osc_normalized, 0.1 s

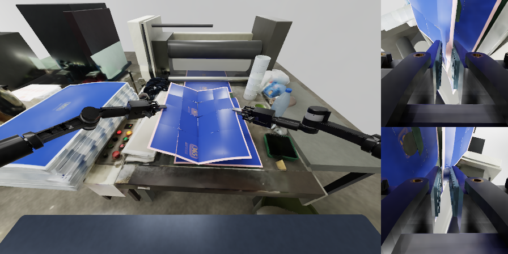R 737 -270 166, 69 68 -25, 1 33 94, 9. L 727 162 197, 64 -66 -39, 2 52 -85, 9. Base. Camera 110 1 647, 71 0 -70, 0 -100 -1

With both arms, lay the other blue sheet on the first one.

[0.013, -0.025, -0.012, -0.010, 0.000, 0.002, 1.00, 0.005, -0.028, -0.047, 0.009, 0.027, 0.014, 1.00, 0.000, 0.000, 0.000]
